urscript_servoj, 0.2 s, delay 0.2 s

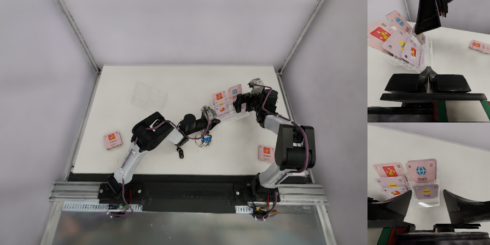R joints -5 94 47 21 -25 -10, 445 -278 98, 84 35 -41, 37 -93 -3, 90. L joints -48 134 64 70 16 1, 354 -153 41, 42 -90 -7, -91 -42 -2, 0. Camera -179 11 941, 50 2 -87, 2 -100 -1
servoj([-0.0881, 1.6460, 0.8160, 0.3633, -0.4409, -0.1666]) # right
rq_move(3) # right
servoj([-0.8334, 2.3415, 1.1094, 1.2240, 0.2847, 0.0123]) # left
rq_move(255) # left

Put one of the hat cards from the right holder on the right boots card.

servoj([-0.0756, 1.6624, 0.8348, 0.4249, -0.4689, -0.1526]) # right
rq_move(0) # right
servoj([-0.8337, 2.3501, 1.1062, 1.1757, 0.2855, 0.0075]) # left
